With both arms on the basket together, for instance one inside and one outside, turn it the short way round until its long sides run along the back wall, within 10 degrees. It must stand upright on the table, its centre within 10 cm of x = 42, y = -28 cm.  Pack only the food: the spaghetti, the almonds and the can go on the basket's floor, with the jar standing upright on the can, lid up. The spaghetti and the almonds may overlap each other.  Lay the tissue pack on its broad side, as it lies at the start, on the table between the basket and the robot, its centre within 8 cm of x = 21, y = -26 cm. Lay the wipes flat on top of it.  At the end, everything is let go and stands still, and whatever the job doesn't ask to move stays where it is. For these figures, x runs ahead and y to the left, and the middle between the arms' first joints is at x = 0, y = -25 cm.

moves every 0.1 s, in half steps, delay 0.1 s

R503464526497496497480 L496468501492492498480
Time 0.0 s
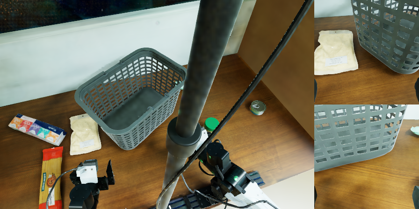C553 R525689350450531581586506551105 L437685321492529595600497509105

R507426550491490493480 L489436501485484496480
R500390565490482493490 L482394503486474492491
R480370561493468496500 L474366505494466492500
R474370561496464499500 L471366506495462490500
R478372562497464497500 L467370505495460490500
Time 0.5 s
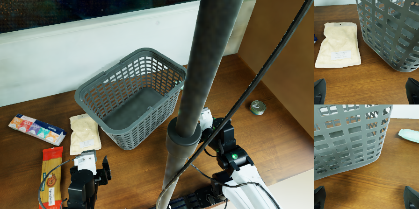C553 R530673364452543576586507550085 L436674321484548586598497519085

R482372562497466497500 L467368505496460486500
R486368563499468498500 L470368504498460487500
R487370569501472496500 L480372513500462485500
R486374577502474494500 L487378523500464485500
R481404580502478492500 L492400535499466487500
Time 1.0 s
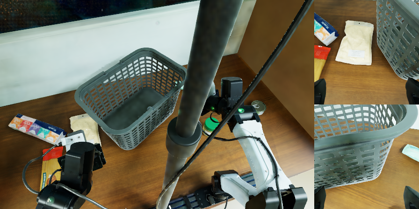C553 R529652379444554562578511561085 L433654322470561573592497540085

R477424581505482491500 L499416541501468490500
R474446576503486490500 L504432543503472490500
R471462579503488490500 L508442546502472492500
R465472579503490488500 L509446548504474493500
R464482581501492488500 L514454552502474494500
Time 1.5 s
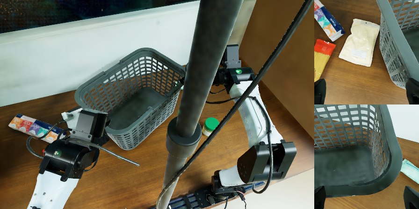C553 R525642396442558556573508567085 L436646332462570561584498554085

R464490583500494485500 L514464552500474494500
R465494586500496485500 L516470554502474494500
R467496580502496486500 L514476552502476494500
R477496558503498488500 L510476536505482495500
R480496548503498490500 L506480529507484498500
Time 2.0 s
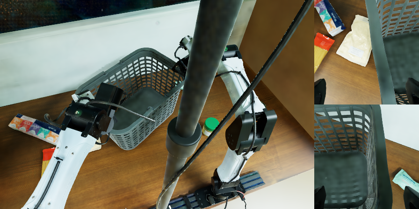C553 R519643412444565552571505570085 L440646342457576549577502564085

R480494542502498492500 L502480523507486498500
R477496543504498493500 L501484525504486499500
R479502538502498492500 L500486523504488501500
R483502530502498494500 L499484518504490501500
R486500527 L498482516506492500500
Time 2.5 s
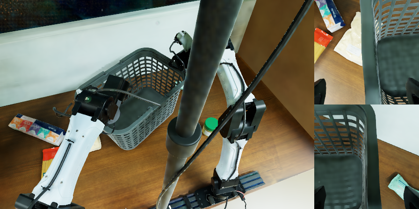C553 R516643418446567551570503571085 L441647346455578544572503569085

R487498523504498495500 L498480514506492500500
R486500521 L498484514506494502500
R483500522502498494500 L498486514506494502500
R484502520 L496486513504494501500
R487502517 L495482511506494502500
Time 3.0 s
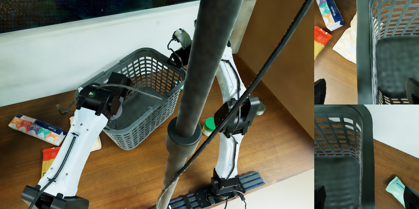C553 R514643422447568550570502571085 L442648348455579542570503571085

R490502512 L495480509506496502500
R492500506 L496480505506498502500
R492500506 L496480505508498502500
R492500506 L496480505508498502500
R492500506 L495482503506498502500
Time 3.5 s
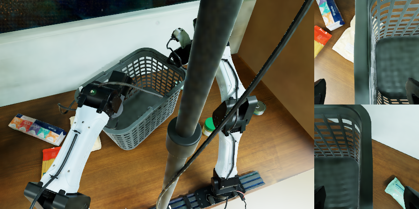C553 R514643423447568550570502571085 L442647349454579542570503571085

R493500504 L495482503506498502500
R495502503 L495488503
L498494501
hold
hold
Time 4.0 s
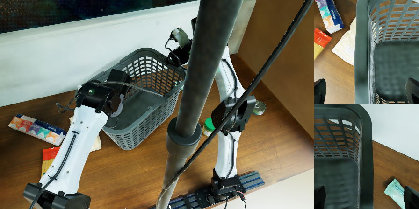C553 R513643423448568551570501572085 L442645349454577544569501572085

hold
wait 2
R492522506 L492524506
R487540511 L487542511
R485554508 L482552505
R489552501 L476544497
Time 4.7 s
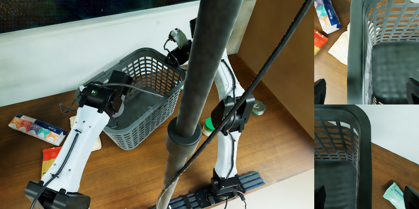C553 R511649426447568551569500572085 L441651352453577543569501573085

R492534500 L479528494
R495524496 L481522493
R497516495 L484520491
R497512495 L486520492
R500504494 L488512490
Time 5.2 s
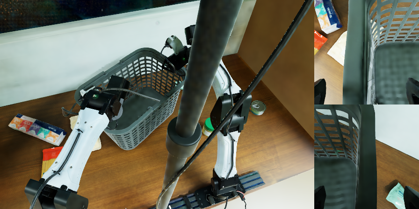C553 R509655427448569550569500573085 L439656354452577543569502573085

R500504494 L488512490
R500506494 L488512490
R499508496 L488518490
R500508494 L490514491
R500502492 L493508490
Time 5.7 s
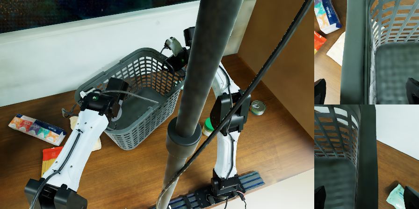C553 R508657428447568551568499573085 L438659354452577543569502573085

R503504490 L493504488
R503504488495504503500 L493502488
R503504488495504503500 L493502488
R503504490 L493502490
R501504490 L496500493
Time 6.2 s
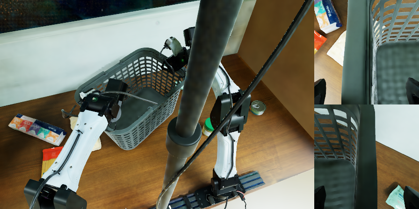C553 R508657428447568551569499572085 L437659353453577543569502572085

R502504492 L499502496
R502504494
R501502496
hold
hold
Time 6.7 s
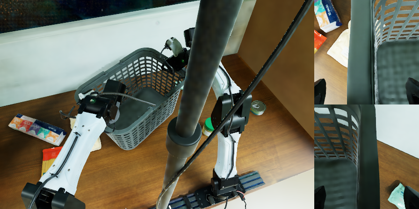C553 R509657427447568551570501571085 L437659353454577543570502572085

hold
R500502500500500500494 L498498499500500500494
R500502500500500500494 L498498499500500500494
R498502499500498500488 L500498500500500500488
R500502500500498500488 L500500500500500500488
R499502502500498500488 L500500500500500500488
R498502501500498500488 L500500500500500500488
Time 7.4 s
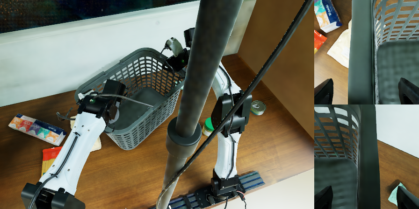C553 R509657427448568551570501571066 L437659353454577543570502572066

R498500501500498500488 L500500500500500500488
R499500502500498500488 L500500500500500500488
R498500501500500500488 L500500500500500500488
R498500501502500501488 L500500500500500500488
R499500502502500501488 L500500500500500500488
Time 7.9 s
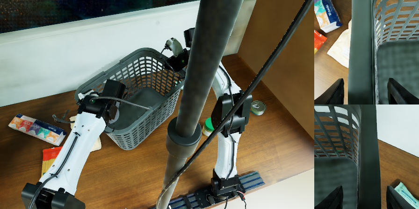C553 R509657427448569551570501571043 L437659353454577543570502572042

R498500501500498500488 L500500500500500500488
R498502499500498500488 L500500500500500500488
R498502499500498500488 L500500500500500500488
R497502497498500501488 L500500500500500500488
R497502497498500501488 L502500501500500500488
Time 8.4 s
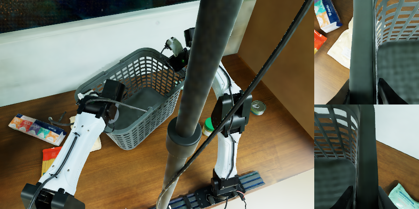C553 R509657428448568551570500571024 L437659353454578543569501572026

R497502497498498501488 L502500501499500502494
R495502496500498500494 L500502500499500504494
R494502498500498500494 L500502500499500504494
R495502496500498500494 L500502500497500503504
R497502497500498500504
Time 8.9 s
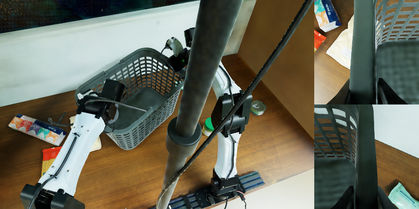C553 R509657428448568551571501571023 L437659353454578543569500572025

R497502497
R496502499
R496502499
R497502497
R496502499
R496502499
R496502499
R496502499
R496502499
hold
R497502497
R500490494 L495488505501504502500
R503478488500504500500 L490476505501506502500
R510478474500510500500 L480476511501514502500
R515476461502518501500 L470478516502522501500
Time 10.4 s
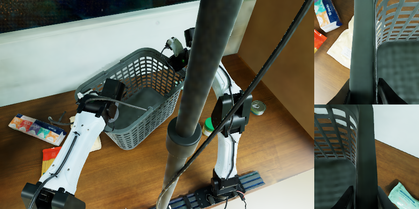C553 R509657427449568552572501570023 L436658353454578543570501572026

R523476440502528499500 L457484519500532500500
R526476424501532498500 L453486518501536498500
R523476413501534496500 L451490517501540498500
R524474409503536497500 L452490522502542499500
R523474411505536497500 L462492524503542497500
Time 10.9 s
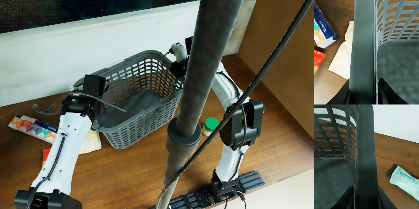C553 R514657415461569561585502552023 L426657359463578550583503555026

R521472421505532497500 L471494523503538497500
R516472438505524495500 L482494518505530495500
R514472450505520495500 L491494518505526495500
R515470456507518496500 L496494520505524495500
R515470461507516496500 L501494519505522495500
